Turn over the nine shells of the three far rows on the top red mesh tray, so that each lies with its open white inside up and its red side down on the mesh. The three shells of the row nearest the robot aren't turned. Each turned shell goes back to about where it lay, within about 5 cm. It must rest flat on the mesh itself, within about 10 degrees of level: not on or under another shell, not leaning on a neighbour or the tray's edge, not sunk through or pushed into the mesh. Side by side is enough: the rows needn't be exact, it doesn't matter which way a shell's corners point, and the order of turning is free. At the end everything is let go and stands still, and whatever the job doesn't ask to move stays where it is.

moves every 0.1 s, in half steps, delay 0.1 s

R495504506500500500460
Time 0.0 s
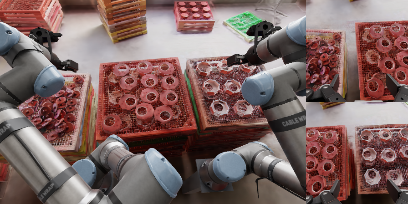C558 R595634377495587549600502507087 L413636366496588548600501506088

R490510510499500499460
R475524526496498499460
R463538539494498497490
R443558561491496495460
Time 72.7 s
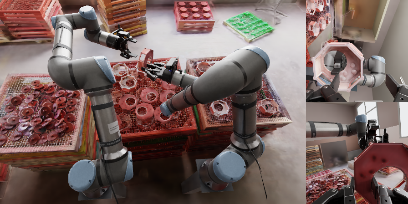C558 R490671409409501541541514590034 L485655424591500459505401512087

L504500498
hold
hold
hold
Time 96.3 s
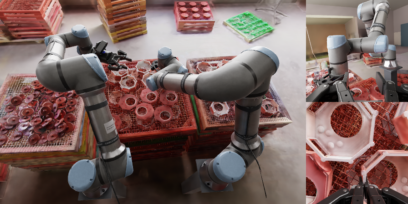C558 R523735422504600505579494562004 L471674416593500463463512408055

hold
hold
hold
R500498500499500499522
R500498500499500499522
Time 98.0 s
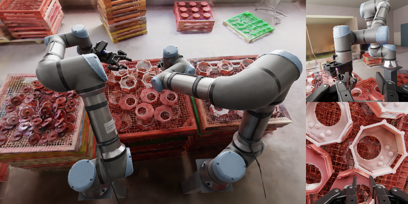C558 R531725412505600504595494532026 L471674416593500463463512408055

R576496415504582504500
R555498439503560503500
R534498463501536501500
R519498480501520501500
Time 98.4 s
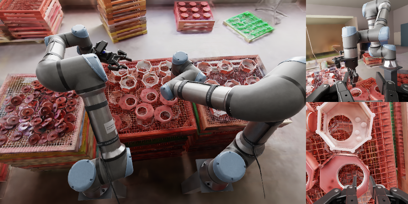C558 R541724401505600504600495498026 L471674416593500463463512408055

R510498490501510501500
R504498496
hold
hold
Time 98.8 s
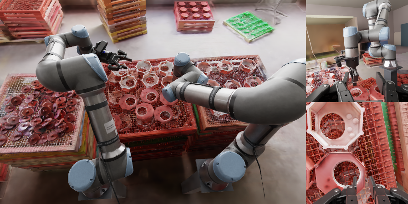C558 R543724399505600503599495489026 L471674416593500463463512408055

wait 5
R500508500
R501516499
R501536499501500499500
R504554498
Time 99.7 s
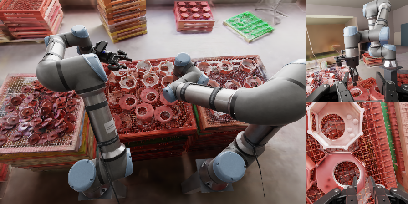C558 R543725399505600504599496489026 L471674416593500463463512408055

R503562500
R504562501
R503552500
R503542500
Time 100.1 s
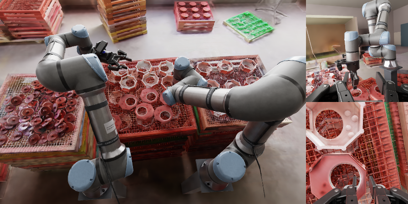C558 R543731399505600505599496488026 L471674416593500463463512408055

R503528500
R503518500
R503512500
R503508500
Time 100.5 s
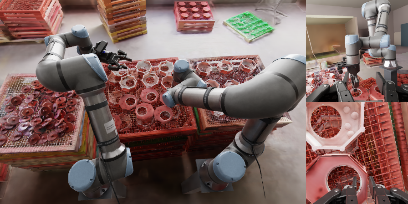C558 R544734399505600505599496489026 L471674416593500463463512408055

R501506499
R500504500
hold
hold
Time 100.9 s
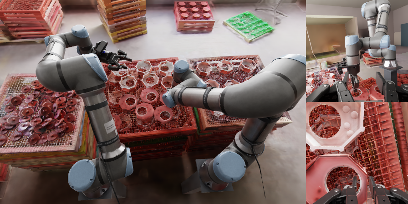C558 R544735399505600505599495489026 L471674416593500463463512408055

hold
hold
hold
R499498501500502500473 L500500500500498500532
R500498500500502500473 L500500500500498500532
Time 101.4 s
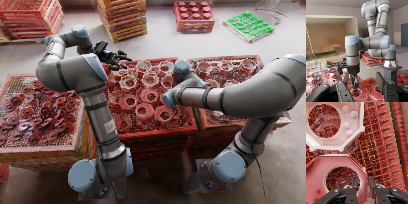C558 R544736399506600505599495489026 L471674416593500463463512408055

R500498500500502500473 L500500500500498500532
L500500500500500500532
R500490500500500500484 L500500500500500500518
R499480499500500500486
